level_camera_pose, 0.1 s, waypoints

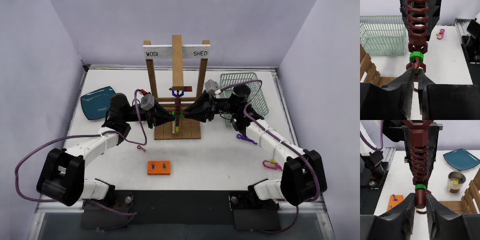R 36 663 426, -100 1 -3, -3 2 100, 14. L -24 696 427, 100 -3 6, 6 -1 -100, 6. Camera 956, 1 86 51, 100 -1 0
R509666356400501497497502600014 L494674357600497506506499400006

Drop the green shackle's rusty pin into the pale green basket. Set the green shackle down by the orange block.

R509666356400501497497501600000 L494674357600497506506499400000
